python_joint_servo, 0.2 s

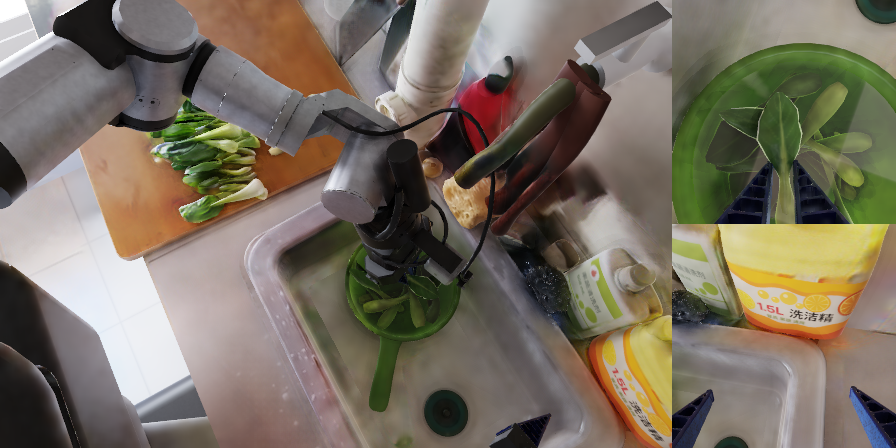R joints -10 -8 -6 -138 -15 87 -93, 437 -217 252, 80 13 -59, 17 -99 1, 103. L joints -62 47 -70 -84 77 49 110, 424 76 78, 15 -41 -90, -93 -36 1, 17. Camera 227 -32 854, 17 30 -94, 87 -49 0
right.servo_j([-0.181, -0.147, -0.102, -2.413, -0.256, 1.518, -1.624])
right.gripper.move(0.103)
left.servo_j([-1.080, 0.828, -1.220, -1.470, 1.352, 0.854, 1.922])
left.gripper.move(0.017)

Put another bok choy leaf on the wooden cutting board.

left.servo_j([-1.094, 0.855, -1.208, -1.514, 1.362, 0.871, 1.903])
left.gripper.move(0.013)
